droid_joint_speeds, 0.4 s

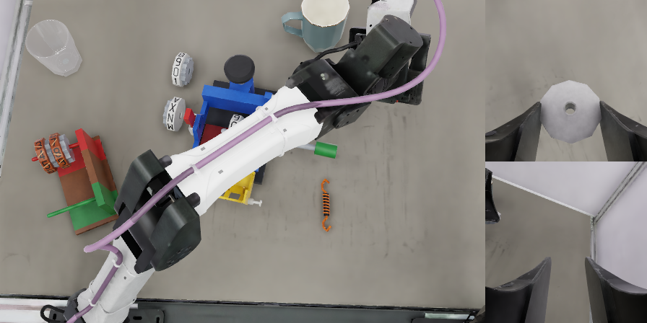R joints -50 27 48 -26 -55 -25, 216 -353 328, 99 9 -6, 11 -93 36, 39. L joints -51 131 122 -29 -11 -34, 396 -175 158, 62 -49 -61, -35 -87 35, 62. Camera 14 6 891, 31 8 -95, 3 -100 -7

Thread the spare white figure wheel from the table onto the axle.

[0.00, 0.00, 0.00, 0.00, 0.00, 0.00, 0.57, 0.21, -0.15, 0.01, -0.36, 0.15, -0.33, 0.78]
